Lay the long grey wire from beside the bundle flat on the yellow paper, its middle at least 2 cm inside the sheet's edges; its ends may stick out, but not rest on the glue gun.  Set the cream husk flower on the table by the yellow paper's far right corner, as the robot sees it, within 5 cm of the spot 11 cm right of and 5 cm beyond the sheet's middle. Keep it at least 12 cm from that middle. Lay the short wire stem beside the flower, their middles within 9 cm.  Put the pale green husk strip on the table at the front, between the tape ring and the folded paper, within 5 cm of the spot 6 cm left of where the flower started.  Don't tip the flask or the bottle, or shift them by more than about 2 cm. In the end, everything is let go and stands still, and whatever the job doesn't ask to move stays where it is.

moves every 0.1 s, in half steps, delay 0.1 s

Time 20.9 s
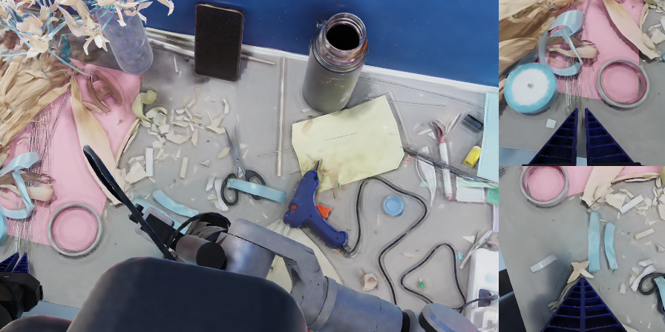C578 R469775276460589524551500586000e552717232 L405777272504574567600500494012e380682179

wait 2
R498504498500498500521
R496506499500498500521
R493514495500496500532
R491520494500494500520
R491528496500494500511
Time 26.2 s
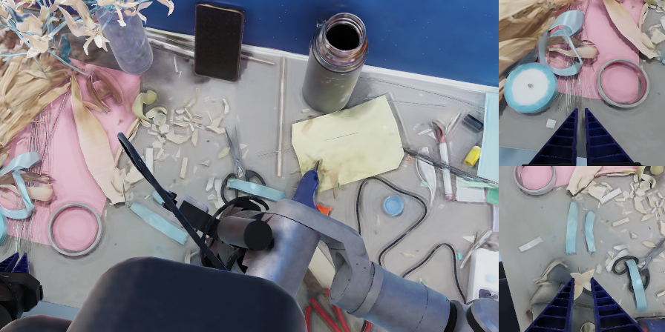C578 R485769282459588523549500587024e566710233 L405777272504574567600500494012e380682179

R562496530503514503500
R566500531505516503500
R566502531505516503500
R564502531503518503500
R566502531503518503500
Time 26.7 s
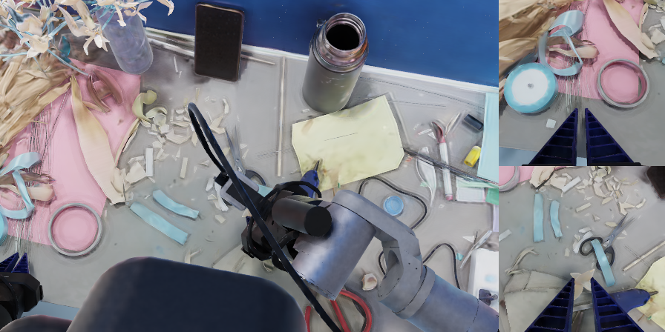C578 R501768290460586531560499580024e576705227 L405777272504574567600500494012e380682179

R568502531503518503500
R570504530502518502500
R568504531502518502500
R568504531505516503500
R568504531505516503500e513492475
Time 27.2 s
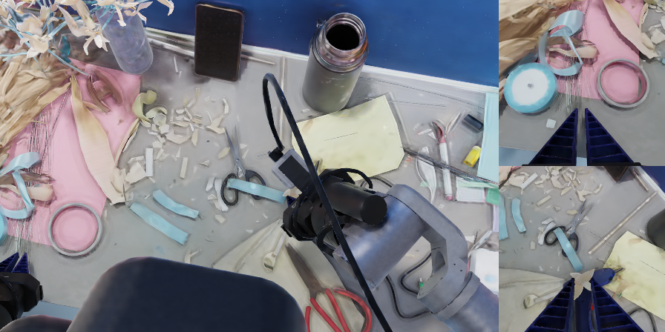C578 R518768298463584540572499570024e582701221 L405777272504574567600500494012e380682179

R570504530502518502500e510494478
R568504531502518502500
R570504532502518502500
R570504530503518503500
R570502532505518503500
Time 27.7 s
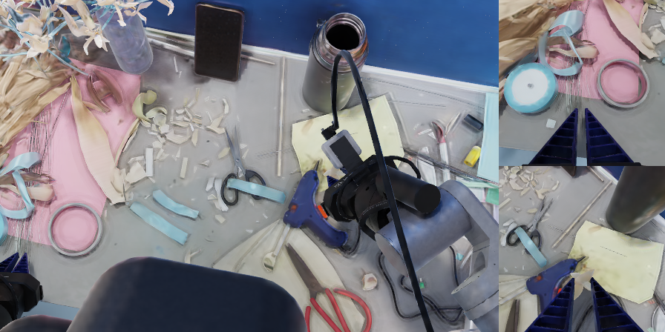C578 R535769306468582547582499558024e585698217 L405777272504574567600500494012e380682179

R570504530504518501500
R570504530502518502500
R570504530503518503500
R570504532502516502500
R568506531502516502500
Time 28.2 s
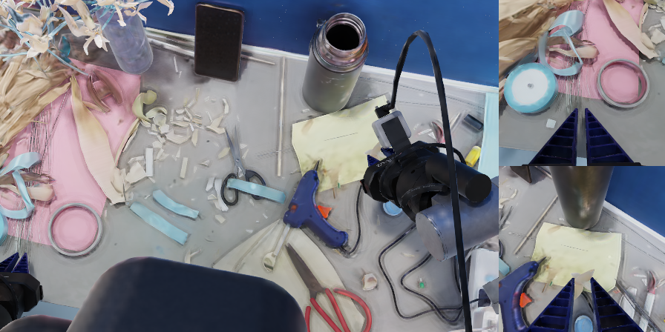C578 R552770313473580554590500544024e587696217 L405777272504574567600500494012e380682179

R562510540502512502500
R556518543502508502500
R547524549
R543530550
R539532551
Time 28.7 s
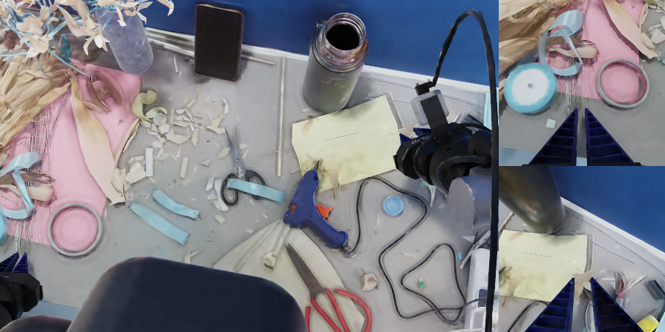C578 R565774324475579557592501539024e585697223 L405777272504574567600500494012e380682179

R536530544
R522522526
R514522519
R510524518
R510524516
